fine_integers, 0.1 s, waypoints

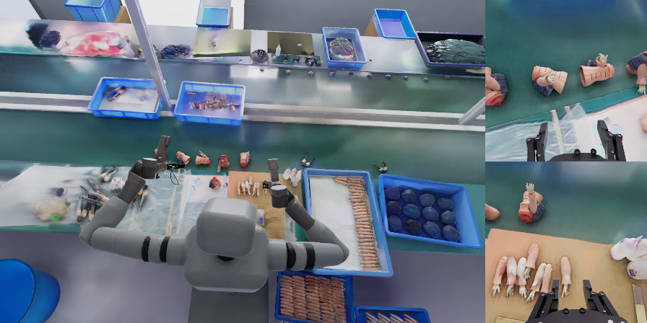R 410 -176 107, 61 9 -79, 14 -99 0, 32. L 489 310 99, 54 -25 -81, -22 -96 16, 69. Camera -167 -36 1328, 49 0 -87, 5 -100 2
40990,-17587,10689,-29199,-2053,-10108,3225,48936,30967,9941,27853,-2410,8599,6929

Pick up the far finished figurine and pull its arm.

41007,-17579,10749,-29186,-2171,-10115,3344,51168,35535,8331,28249,-1003,7973,7020
